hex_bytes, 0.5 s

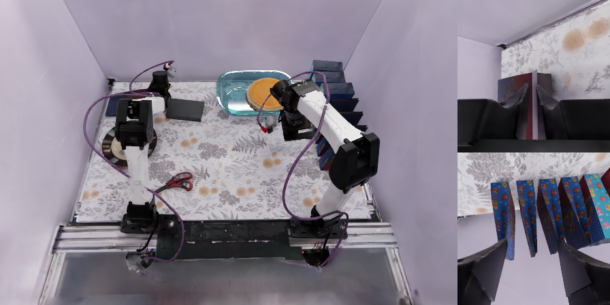R 298 747 526, 34 93 17, -5 -16 98, 69. L -342 865 819, -40 40 82, 72 69 1, 12. Camera 942, 1 87 49, 100 -1 0

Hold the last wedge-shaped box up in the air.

8008008008008008003CF80B80D8048057FC80FFFF
